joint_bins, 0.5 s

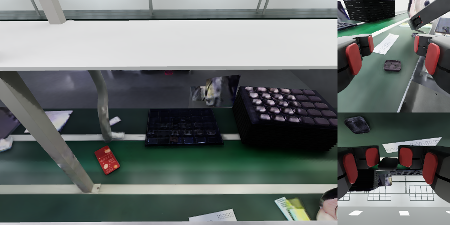R joints 81 -73 -41 109 -69 -127 105, 233 -240 811, 79 -1 -61, 1 100 1, 11. L joints -53 -61 158 -97 152 26 -132, 220 -58 811, 46 -86 -24, -89 -46 -4, 106. Torso joints 582. Base. Camera 133 0 1529, 74 0 -68, 0 -100 -1

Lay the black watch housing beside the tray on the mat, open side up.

129 130 131 128 133 133 133 6 128 128 128 128 128 128 128 254 128 128 128 128
